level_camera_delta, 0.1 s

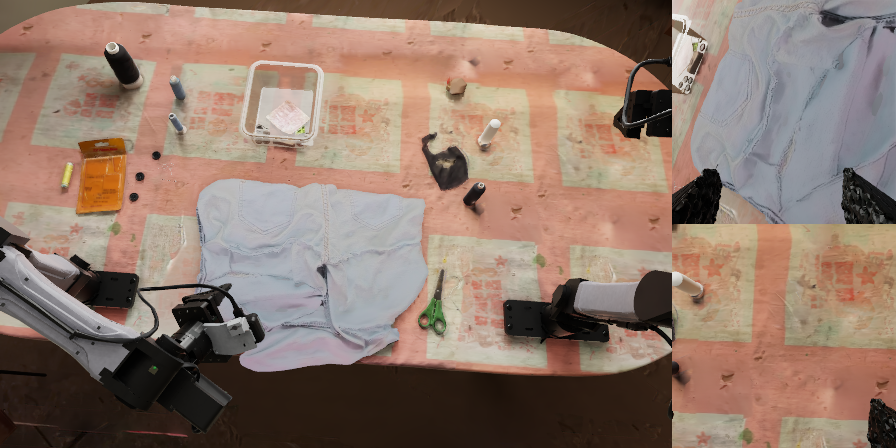R 506 641 408, 1 90 44, 100 2 -5, 94. L -162 795 145, 38 63 67, 33 59 -74, 60. Camera 945, 2 94 34, 100 -2 0

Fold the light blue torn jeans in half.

L517501476509508498499
